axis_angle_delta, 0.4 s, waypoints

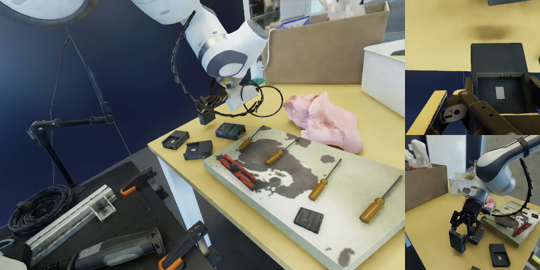R 650 256 81, -17 67 -72, -98 -21 4, 66. Camera 294 -361 377, 39 78 -49, 81 -55 -22

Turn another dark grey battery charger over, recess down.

position: 1.1 0.5 -1.7; rotation: 0.34 -0.31 0.89 5.3; gripper: 2.6
